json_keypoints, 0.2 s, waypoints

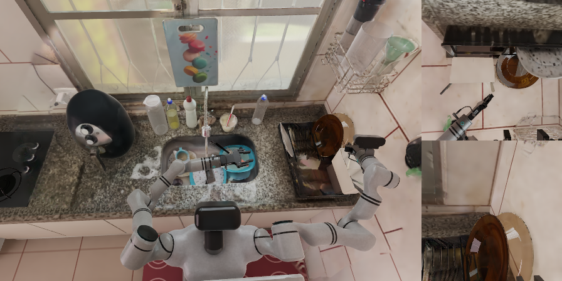R 392 -655 258, 74 -29 -61, -21 -96 20, 18. L 370 -179 227, 14 -99 0, 99 14 -1, 40. Camera -108 20 1150, 53 -3 -85, -5 -100 0
{"right": {"points": [303.6, -620.4, 331.7, 396.1, -636.9, 254.5, 388.0, -673.6, 262.3]}, "left": {"points": [353.1, -59.9, 226.1, 399.2, -174.7, 226.5, 339.9, -182.9, 226.8]}}

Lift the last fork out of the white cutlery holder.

{"right": {"points": [294.4, -637.0, 314.7, 389.1, -651.4, 240.0, 380.6, -687.8, 245.8]}, "left": {"points": [353.2, -59.9, 226.2, 399.5, -174.6, 226.5, 339.8, -182.9, 226.8]}}
